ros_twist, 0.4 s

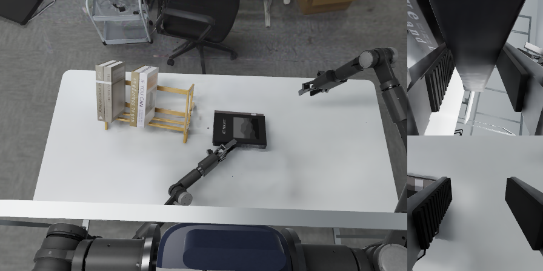R 655 -391 220, 16 21 -96, 9 -98 -20, 48. L 455 -87 85, 67 -73 -14, 22 1 98, 35. Camera 62 51 1269, 34 0 -94, 3 -100 1

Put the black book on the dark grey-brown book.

right_twist: {linear: {x: 0.000, y: 0.000, z: 0.000}, angular: {x: 0.00, y: 0.00, z: 0.00}}
right_gripper: {position: 0.050}
left_twist: {linear: {x: 0.001, y: 0.001, z: -0.002}, angular: {x: 0.00, y: 0.00, z: 0.00}}
left_gripper: {position: 0.049}
